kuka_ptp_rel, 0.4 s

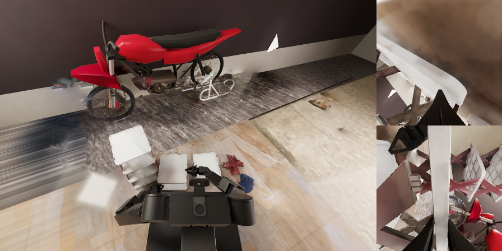R joints -26 16 63 -56 57 -27 -46, 377 52 196, 6 100 -6, 2 6 100, 17. L joints 2 -39 -44 57 -106 26 11, 294 271 27, 49 -57 -66, 12 80 -59, 0. Camera -123 65 1420, 64 -2 -77, -1 -100 2

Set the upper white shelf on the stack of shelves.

R: PTP_REL {A1 0.09, A2 0.61, A3 -0.47, A4 -2.46, A5 -1.11, A6 0.83, A7 0.01}
R: GRIP(0.0)
L: PTP_REL {A1 0.08, A2 0.03, A3 -0.02, A4 -0.27, A5 -0.01, A6 0.20, A7 -0.01}
L: GRIP(0.1)
